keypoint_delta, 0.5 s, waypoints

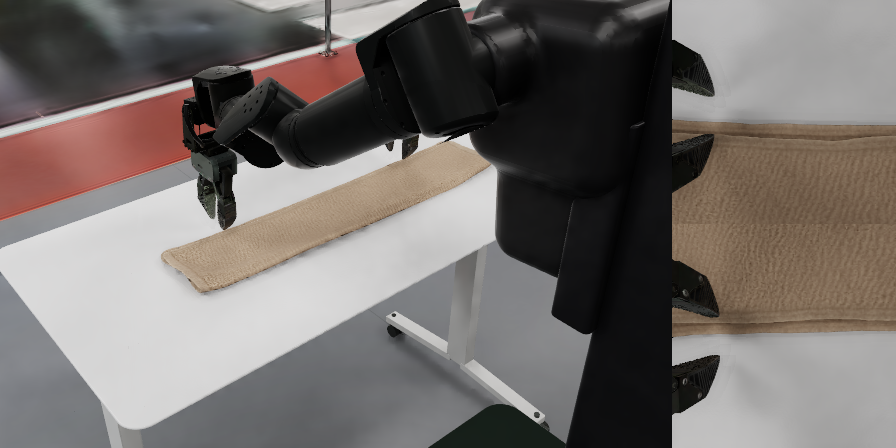R 144 780 1569, -4 100 6, -63 -7 78, 41. L -237 781 1264, -4 100 6, 63 7 -77, 41. Camera 807, 0 53 85, 100 0 0

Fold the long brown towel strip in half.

R499507501497499503503499496 L501506502498500504504501497
